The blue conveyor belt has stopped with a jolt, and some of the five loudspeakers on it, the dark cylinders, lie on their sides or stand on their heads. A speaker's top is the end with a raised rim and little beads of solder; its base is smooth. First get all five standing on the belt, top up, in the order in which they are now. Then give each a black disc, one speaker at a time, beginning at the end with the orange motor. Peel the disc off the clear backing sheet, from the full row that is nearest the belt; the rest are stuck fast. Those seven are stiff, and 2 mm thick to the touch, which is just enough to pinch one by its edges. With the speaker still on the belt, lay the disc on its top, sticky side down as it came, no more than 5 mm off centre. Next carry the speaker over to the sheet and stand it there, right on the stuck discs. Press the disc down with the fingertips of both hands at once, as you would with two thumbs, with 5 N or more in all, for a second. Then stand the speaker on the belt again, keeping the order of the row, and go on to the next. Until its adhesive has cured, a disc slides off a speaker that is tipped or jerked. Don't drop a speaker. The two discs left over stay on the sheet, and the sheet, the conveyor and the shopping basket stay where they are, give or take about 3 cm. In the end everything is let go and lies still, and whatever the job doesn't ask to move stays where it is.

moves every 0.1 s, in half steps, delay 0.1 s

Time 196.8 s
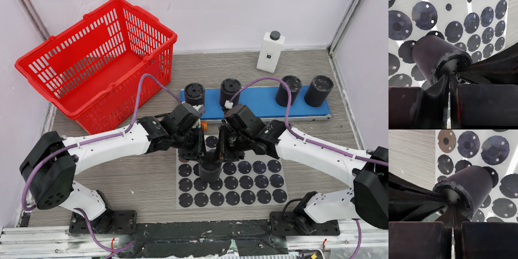C561 R512708341447580527585551515000 L505711343554581522584449480000

R518528491494500487500 L482530492496502513500
R518528491494500487500 L482530492496502513500
R516528491494500487500 L482530492496502513500
R516528491494500487500 L482530492496502513500
R516528491494500487500 L482530492496502513500
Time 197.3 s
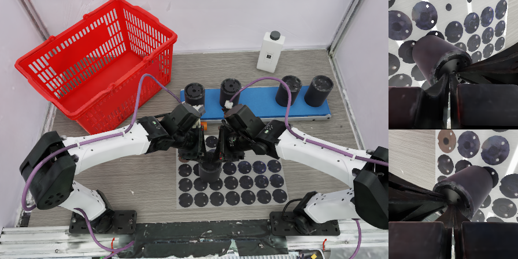C561 R512708341447580527585551515000 L505711343554581522584449480000

R516528491494500487500 L482530492496502513500
R497492501501500503500 L502494501501502498500
R479458512509498516500 L520458509508500484500
R487444508515500518500 L513446504510502484500
R496434507520500517500 L504436501512502483500
R504434506526494505519 L473428499512502489500
R512444508530488491519 L445426500513504494500
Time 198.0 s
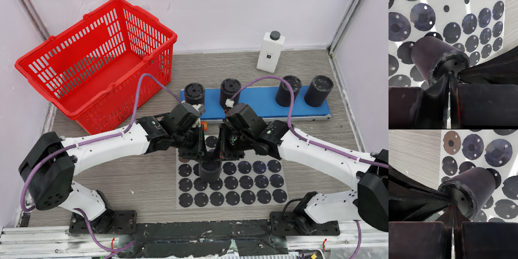C561 R511705342444577530583554517001 L505709343556579524583448479000

R508468509545470467540 L389446505518506517500
R499474510559454450529 L348470508521508537500
R484474509570442443540 L322486507521512556500
R484478511573438440531 L311492508521516568500
R487494506562446449536 L313488511519516576500
